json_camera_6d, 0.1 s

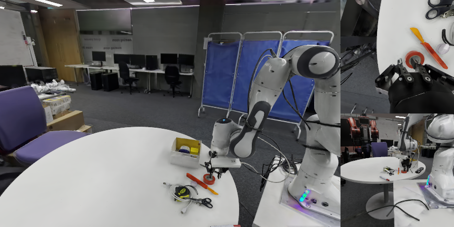R 248 349 907, -2 93 37, -100 -1 -2, 36. Camera 681, 4 -93 -37
{"arm": {"position": [0.248, 0.349, 0.907], "rotation": [0.011, 0.367, -0.930, -1.000, -0.014, -0.018], "gripper": 0.036}}

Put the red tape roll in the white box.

{"arm": {"position": [0.241, 0.360, 0.914], "rotation": [0.011, 0.372, -0.928, -0.999, -0.027, -0.023], "gripper": 0.036}}
